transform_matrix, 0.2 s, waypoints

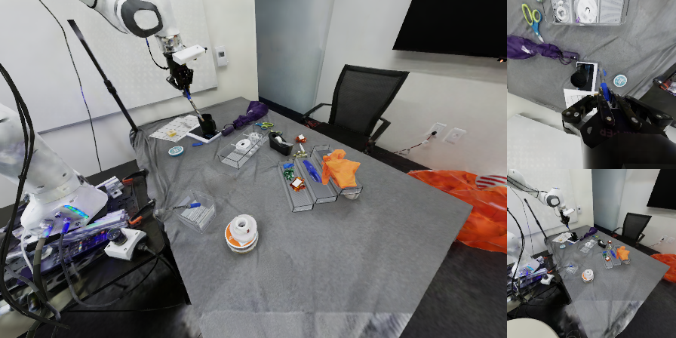R 513 191 292, 4 13 -99, -92 -38 -9, 17. Camera 314 -653 535, 39 62 -67, 82 -58 -6
matrix: 0.391 -0.920 0.041 0.513 -0.915 -0.383 0.130 0.191 -0.104 -0.088 -0.991 0.292; gripper: 0.017

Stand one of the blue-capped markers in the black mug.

matrix: 0.411 -0.911 -0.040 0.549 -0.882 -0.408 0.235 0.272 -0.230 -0.062 -0.971 0.291; gripper: 0.000
